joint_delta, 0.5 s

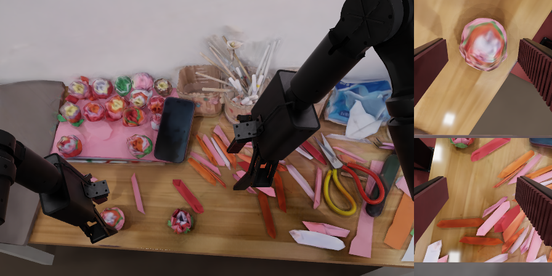R joints -53 55 97 -88 74 116 -63, 493 -232 158, -9 38 -92, 98 20 -1, 66. L joints 20 95 -44 -71 -52 102 -18, 418 38 52, 3 -5 -100, -88 -47 0, 67. Camera 242 -244 761, 46 11 -88, 7 -99 -8

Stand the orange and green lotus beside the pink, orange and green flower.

R500500500500500500500503 L484492494490481514492501
